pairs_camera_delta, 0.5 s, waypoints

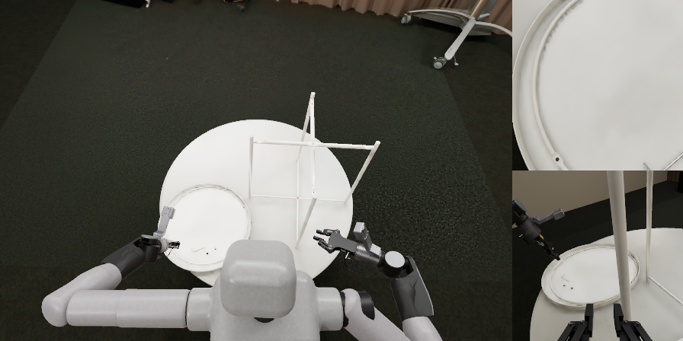R 224 235 1098, -87 -27 42, 49 -64 59, 21. L -360 317 1334, 8 17 98, 98 18 -11, 20. Camera 1376, 0 -51 -86

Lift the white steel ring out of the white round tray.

R: position x=+0 y=+0 z=+0 rotation rx=+0.1 ry=-0.1 rz=+0.0 grip=-1 | L: position x=-61 y=-44 z=+38 rotation rx=+1.1 ry=-15.6 rz=-26.3 grip=-1
